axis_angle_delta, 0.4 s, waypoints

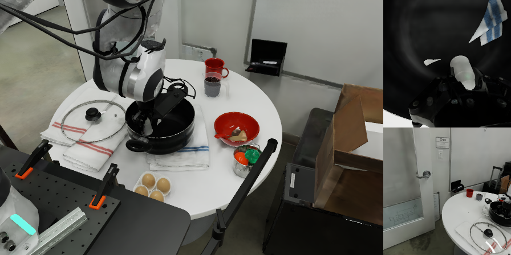R 545 -7 44, 3 18 -98, -98 18 0, 38. Camera -128 -437 753, 69 25 -68, 35 -94 1

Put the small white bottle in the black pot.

position: -0.1 -0.1 0.2; rotation: -0.47 0.82 -0.32 0.4; gripper: 5.9
